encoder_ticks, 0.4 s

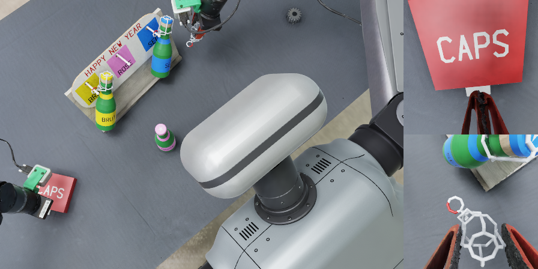R joints 37 134 -74 0 -65 0, 476 -193 184, 12 37 -92, 87 -49 -9, 34. L joints -24 119 -76 14 76 15, 404 403 67, 0 0 -100, -87 -49 0, 0. Camera 90 121 1064, 18 -15 -97, -64 -76 0
2466,3570,1212,2045,1310,2050,34,1774,3404,1188,2203,2917,2222,0

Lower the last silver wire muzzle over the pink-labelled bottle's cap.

2518,3669,1325,1966,1302,2299,0,1774,3404,1188,2203,2917,2222,0
